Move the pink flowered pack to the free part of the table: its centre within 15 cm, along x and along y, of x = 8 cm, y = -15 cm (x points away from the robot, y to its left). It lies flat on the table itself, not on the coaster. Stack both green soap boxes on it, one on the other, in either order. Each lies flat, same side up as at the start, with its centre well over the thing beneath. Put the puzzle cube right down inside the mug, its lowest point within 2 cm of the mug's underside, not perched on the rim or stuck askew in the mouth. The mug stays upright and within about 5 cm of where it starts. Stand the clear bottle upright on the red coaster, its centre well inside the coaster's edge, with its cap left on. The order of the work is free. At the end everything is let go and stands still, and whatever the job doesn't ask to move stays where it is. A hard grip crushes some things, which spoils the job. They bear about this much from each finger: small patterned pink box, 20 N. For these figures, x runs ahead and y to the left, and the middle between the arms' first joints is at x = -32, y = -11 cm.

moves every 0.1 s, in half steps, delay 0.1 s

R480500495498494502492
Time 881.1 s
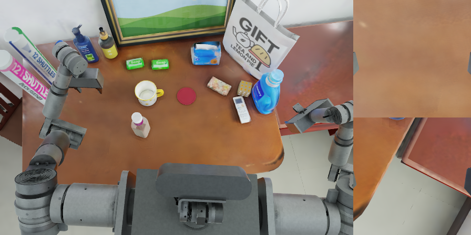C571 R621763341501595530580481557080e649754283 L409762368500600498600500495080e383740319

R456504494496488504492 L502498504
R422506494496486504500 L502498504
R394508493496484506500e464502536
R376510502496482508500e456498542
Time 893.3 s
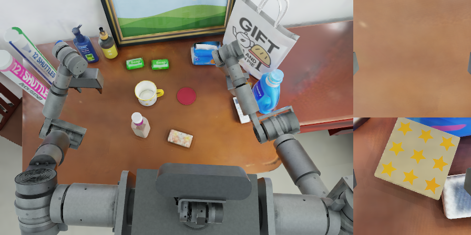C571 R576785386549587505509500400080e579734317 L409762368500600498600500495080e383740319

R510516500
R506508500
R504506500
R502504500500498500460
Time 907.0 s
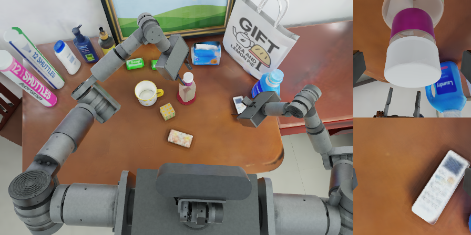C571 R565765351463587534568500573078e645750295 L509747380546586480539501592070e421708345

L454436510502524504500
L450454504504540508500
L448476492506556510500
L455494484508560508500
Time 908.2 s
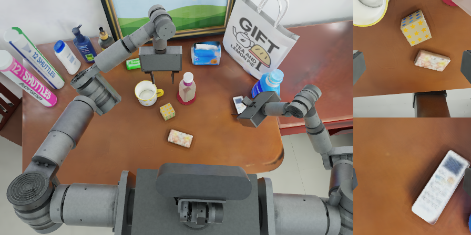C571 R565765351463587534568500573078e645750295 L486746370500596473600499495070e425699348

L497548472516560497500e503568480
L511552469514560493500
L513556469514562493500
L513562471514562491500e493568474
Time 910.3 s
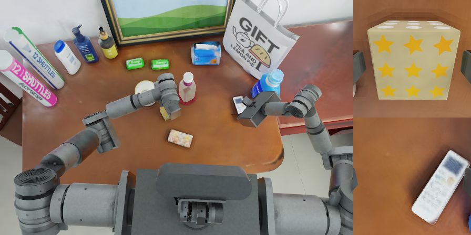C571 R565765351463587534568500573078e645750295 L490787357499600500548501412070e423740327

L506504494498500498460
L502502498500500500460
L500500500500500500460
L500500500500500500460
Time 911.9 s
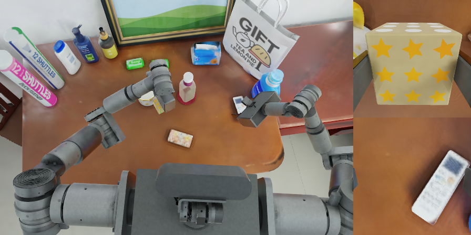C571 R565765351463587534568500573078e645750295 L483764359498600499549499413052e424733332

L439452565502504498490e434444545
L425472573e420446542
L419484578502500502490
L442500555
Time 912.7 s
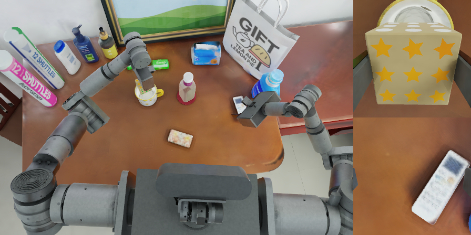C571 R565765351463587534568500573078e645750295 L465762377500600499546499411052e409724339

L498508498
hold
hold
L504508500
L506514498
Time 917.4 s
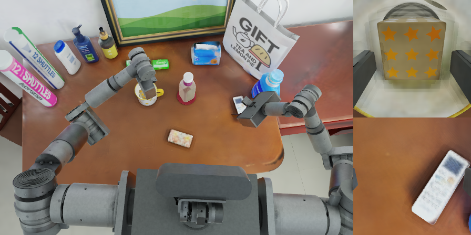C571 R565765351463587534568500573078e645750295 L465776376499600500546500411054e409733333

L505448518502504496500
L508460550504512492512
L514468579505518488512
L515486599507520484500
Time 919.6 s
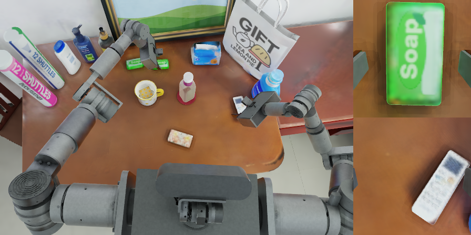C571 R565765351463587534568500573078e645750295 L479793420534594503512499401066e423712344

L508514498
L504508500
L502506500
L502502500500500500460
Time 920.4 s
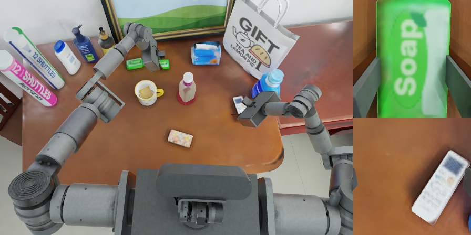C571 R565765351463587534568500573078e645750295 L481795419534594503511499401040e425710344

L502498500500500500461
hold
hold
hold
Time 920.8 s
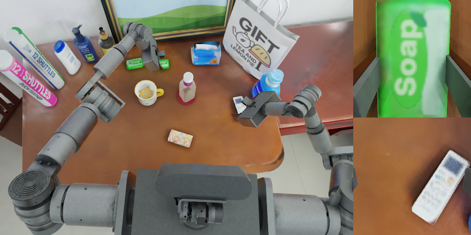C571 R565765351463587534568500573078e645750295 L481795419534594503511499401040e425710344

hold
hold
L498478494500504500490
L497458488500508500490
L494434466500516500490
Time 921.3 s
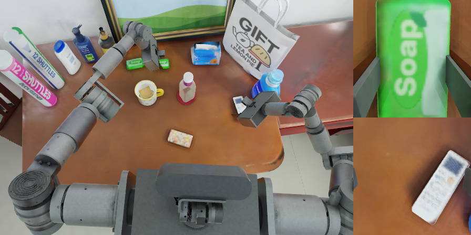C571 R565765351463587534568500573078e645750295 L481792419534594503509499400040e422711344

L491416442500524500490
L489416424502526498490
L490420410502524500490
L497434398502522500490
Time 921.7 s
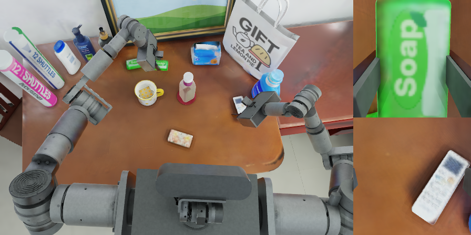C571 R565765351463587534568500573078e645750295 L480772402534594496490499400040e410717342

L503448388502520500490
L511472379500516500490
L520490379500514500490
L530508376500510500490
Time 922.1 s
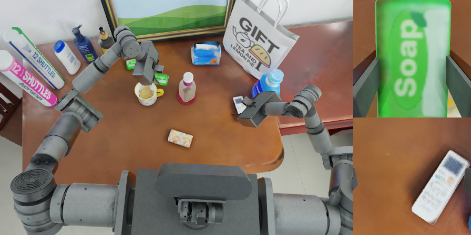C571 R565765351463587534568500573078e645750295 L482764381533594493480500402040e403724337

L537520380500508498490
L542534378500508498490
L547542382
L545542392498506500490e540566448
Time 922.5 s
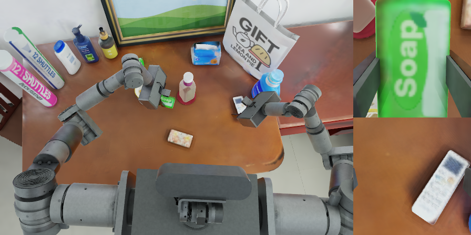C571 R565765351463587534568500573078e645750295 L490770353533594492476500403040e404737329

L542540408498506500490e546564446
L539532428
L528524449498504498490
L513512475
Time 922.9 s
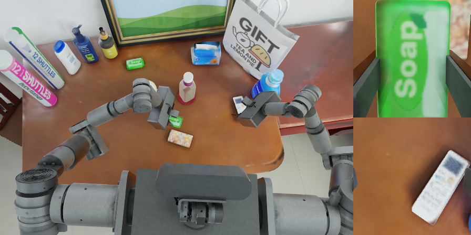C571 R565765351463587534568500573078e645750295 L497777339532594490472499404040e410747321

L504504492e515514485
Le514510489
L504500498
hold
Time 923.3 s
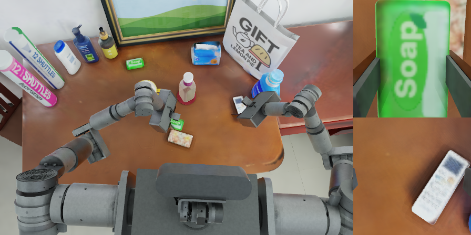C571 R565765351463587534568500573078e645750295 L498777338533594490472499404040e412749319

hold
L509510482502502502490
L520520463
L530534449e536540450
L530542447498504500490e539548436
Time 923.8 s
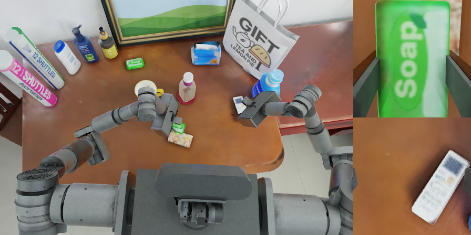C571 R565765351463587534568500573078e645750295 L501781333532595491472501404040e414752315

L524540459
L513536477
L504526490e512522465
L500516496e518520465
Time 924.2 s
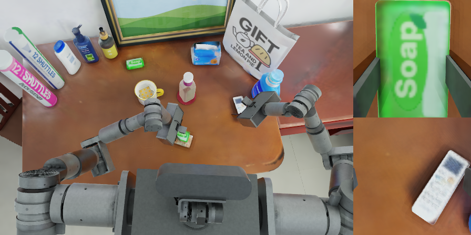C571 R565765351463587534568500573078e645750295 L504788327532594490469500405040e418757307

L504508496
L502504498
L500502500500502500527
L500502500500502500527e507506488
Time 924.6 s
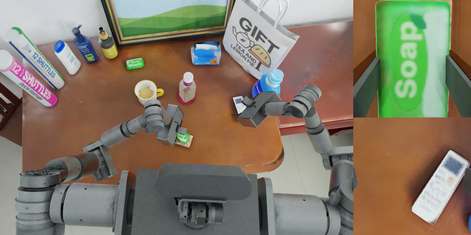C571 R565765351463587534568500573078e645750295 L504790326532594489469499405046e420759304

L500500500500500500520e509506488
hold
hold
hold
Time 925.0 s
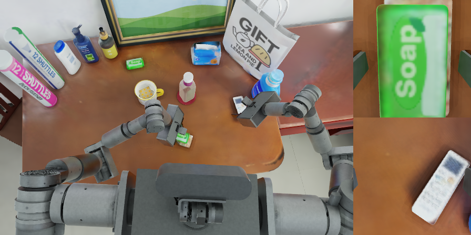C571 R565765351463587534568500573078e645750295 L504790326532594489469499405066e421760303

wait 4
L492480502
L486460505
L477452533502496500500
L470454555502492500500
L460454582502486500500
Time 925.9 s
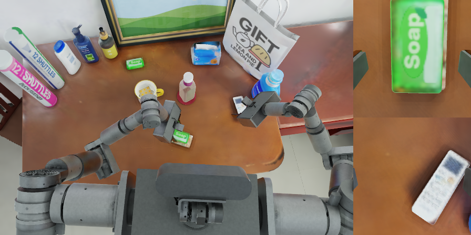C571 R565765351463587534568500573078e645750295 L499781332532594490471499404066e421757308

L451452602502484500500
L445454611502484502500
L443456613502482502500
L441462613502482502500
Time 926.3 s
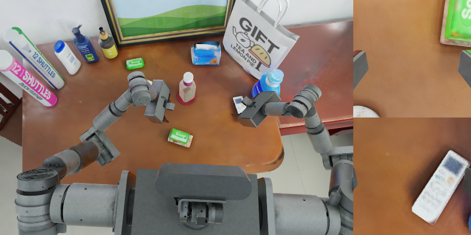C571 R565765351463587534568500573078e645750295 L489772353532594494483500402066e416749318

L439466613500484502500e458448554
L437474613500484500500e456448550
L431478617502482502500
L431488613502482502500
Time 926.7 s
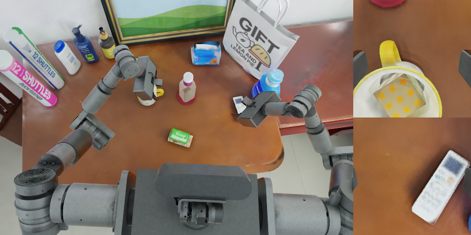C571 R565765351463587534568500573078e645750295 L476767376532595498494499400066e410739328

L431494611502482502500
L429508609500482504500
L429518607500482504500
L431534601498482504500
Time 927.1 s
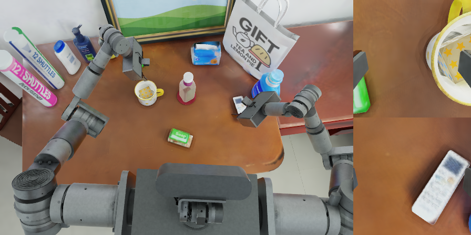C571 R565765351463587534568500573078e645750295 L464768396531595502505500400066e405731333

L430546597498482506500
L442554581498484506500
L451556564498486506500
L470546541500492504500
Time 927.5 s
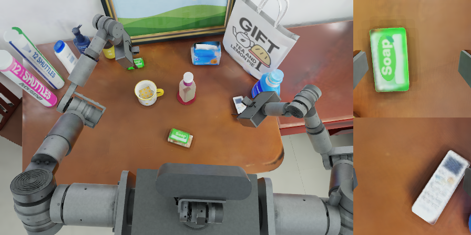C571 R565765351463587534568500573078e645750295 L451779415527596504517500401066e404723338

L487534525500496502500
L494520510
hold
hold
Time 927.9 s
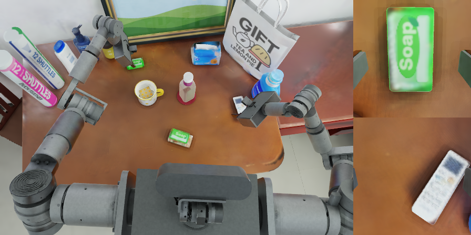C571 R565765351463587534568500573078e645750295 L448785420526597505520500402066e406720340

hold
L500516504
L498536504498498500500
L502540502
L508536502
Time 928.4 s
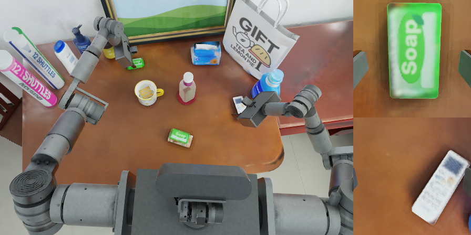C571 R565765351463587534568500573078e645750295 L448790421526597505521499402066e407719340

L508524500
L504514498
L502508500
L502506500
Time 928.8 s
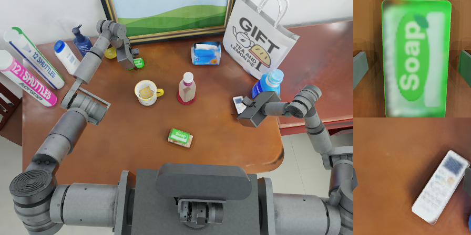C571 R565765351463587534568500573078e645750295 L449794421526597505521499402066e409720340

L502502500500500500460
L500500500500500500460
L500502500500500500460
L500502500500500500461
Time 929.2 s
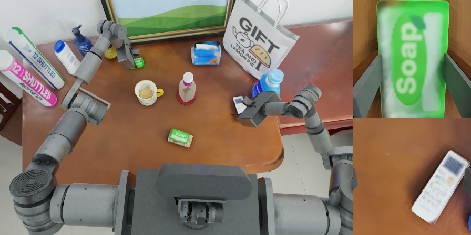C571 R565765351463587534568500573078e645750295 L449795421526597505521499402039e409720340

L500500500500500500461
L500500500500500500461
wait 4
L502478496
L504456492500502500490
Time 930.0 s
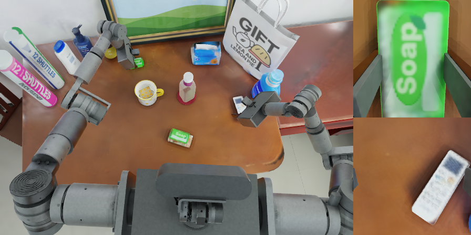C571 R565765351463587534568500573078e645750295 L450793420526597505521499402039e408720340

L519430471500510500490
L530412449500514500490
L543414432502518500490
L548422420502518500490
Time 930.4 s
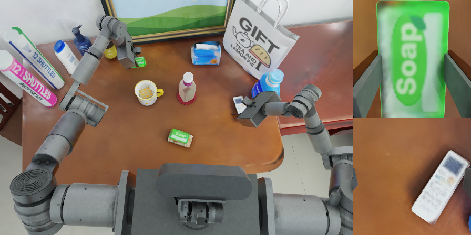C571 R565765351463587534568500573078e645750295 L454779412526597502513499401039e407722339

L554438409502518500490
L560448401502518498490
L563466395500518498490
L567478395500518500490
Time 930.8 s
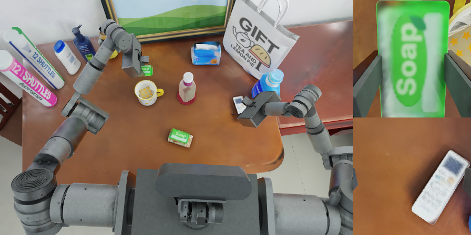C571 R565765351463587534568500573078e645750295 L467765390526597499499499400039e408730334

L571492389500516500490
L571504389500516498490
L569518387500516498490
L567524387500514500490
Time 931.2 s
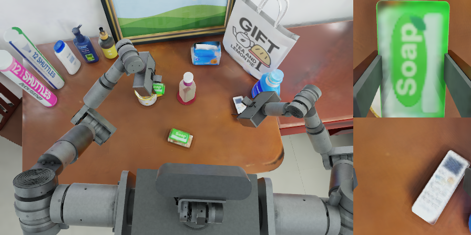C571 R565765351463587534568500573078e645750295 L481765367525597497488500401039e415739328

L565532389500514500490
L567538389500514498490e520538463
L557538399498512498490e515532467
L546538412498512500490
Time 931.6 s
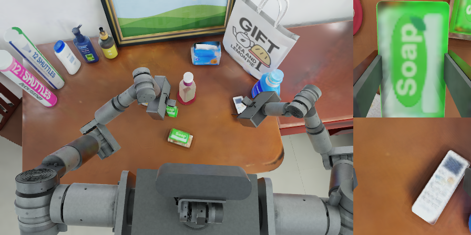C571 R565765351463587534568500573078e645750295 L493772345525597495479500402039e420747320

L535528436500508500490
L526520453500506500490
L513510475
L504504492
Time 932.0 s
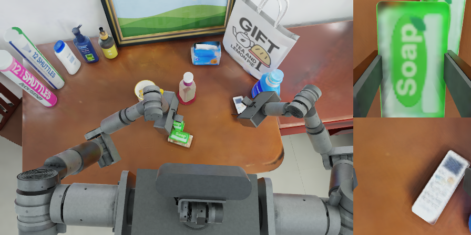C571 R565765351463587534568500573078e645750295 L498777336524597493475500403039e423751316

hold
hold
L507506488500504500490
L515514473500506500490
L520520463498506500490
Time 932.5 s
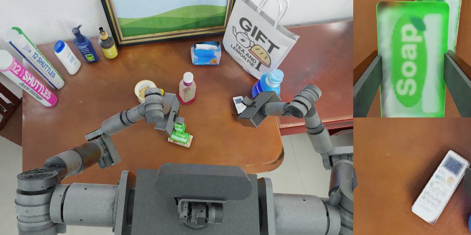C571 R565765351463587534568500573078e645750295 L500778333524597493473500404039e424752314

L522522459498506500490
L515522471e517522467
L507524484500504500490e513520467
L506518490
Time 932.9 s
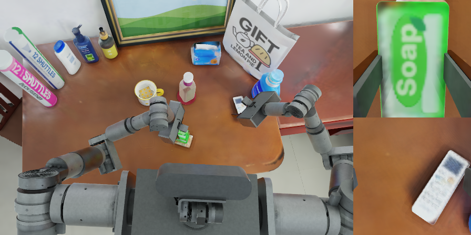C571 R565765351463587534568500573078e645750295 L503782327524597492470500405039e426755310

L500512496
L500506500
L500504500e509508486
L500502500500500500528e509508486
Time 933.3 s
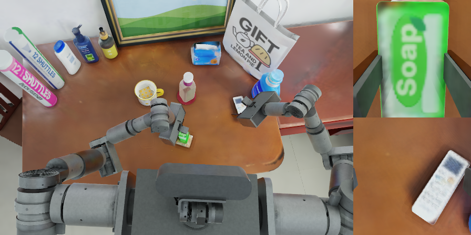C571 R565765351463587534568500573078e645750295 L504784327524597492469500405039e426756307

L502500496498498498527
L500500500500500500519
hold
hold
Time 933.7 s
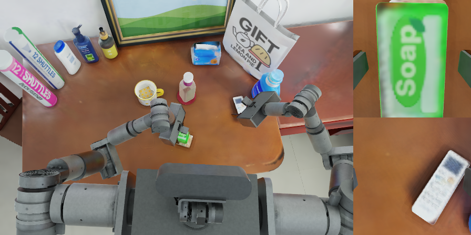C571 R565765351463587534568500573078e645750295 L504784327524597491469499405066e427757306

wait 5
L494480502
L490458502
L473454515500506500500
L455458526500512500500
L424462544502520500500
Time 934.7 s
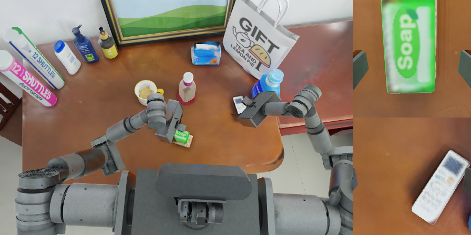C571 R565765351463587534568500573078e645750295 L498776329523597489464498407066e425754311

L400464555502528498500
L384468557500530496500
L380472554496532494500e382460543
L374478548496526492500e373460532
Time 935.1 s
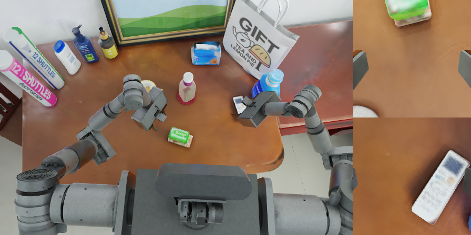C571 R565765351463587534568500573078e645750295 L477769338524595481441499419066e409749318

L364482546496520494500
L375488534496510496500
L387488529
L419492518500502500500e426474495
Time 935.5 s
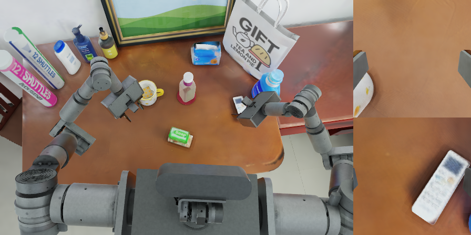C571 R565765351463587534568500573078e645750295 L455766344526594477433500426066e390743320

L444496511e442474501
L468498507
L490500502
hold
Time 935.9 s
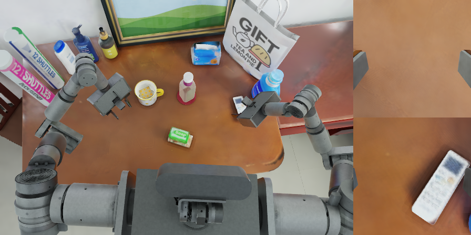C571 R565765351463587534568500573078e645750295 L445765346525594476432500426066e380740319

hold
hold
hold
hold
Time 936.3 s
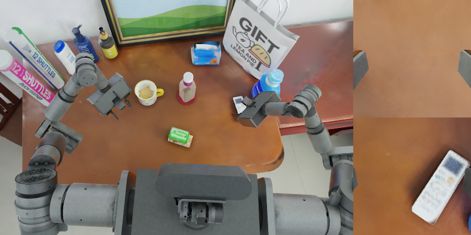C571 R565765351463587534568500573078e645750295 L445765346525594476432500426066e380740319

hold
hold
hold
hold
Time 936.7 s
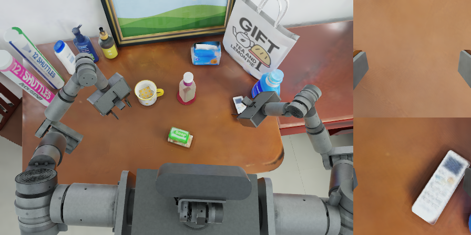C571 R565765351463587534568500573078e645750295 L445765346525594476432500426066e380740319

hold
hold
hold
hold
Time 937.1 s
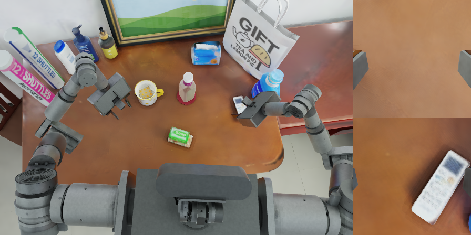C571 R565765351463587534568500573078e645750295 L445765346525594476432500426066e380740319

done
